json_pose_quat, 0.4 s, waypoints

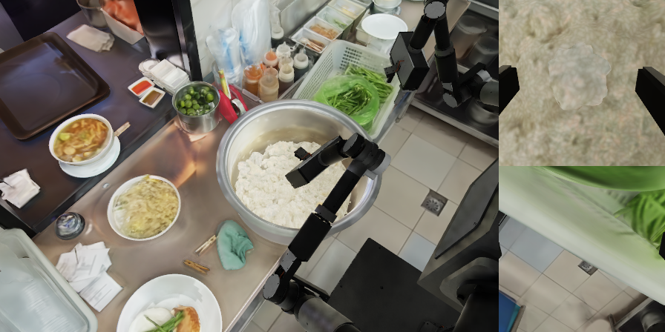R 396 -414 165, 3 2 -100, 67 -74 1, 82. L 468 4 129, 42 -8 -90, -17 -99 0, 59. Camera 228 522 1043, 33 -41 -85, -78 -62 0
{"right": {"position": [0.396, -0.414, 0.165], "rotation": [0.002, -0.933, -0.358, -0.016], "gripper": 0.082}, "left": {"position": [0.468, 0.004, 0.129], "rotation": [0.020, 0.972, -0.083, 0.218], "gripper": 0.059}}

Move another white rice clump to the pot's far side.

{"right": {"position": [0.397, -0.412, 0.167], "rotation": [0.003, -0.933, -0.359, -0.018]}, "left": {"position": [0.479, 0.001, 0.089], "rotation": [0.021, 0.972, -0.082, 0.218], "gripper": 0.060}}
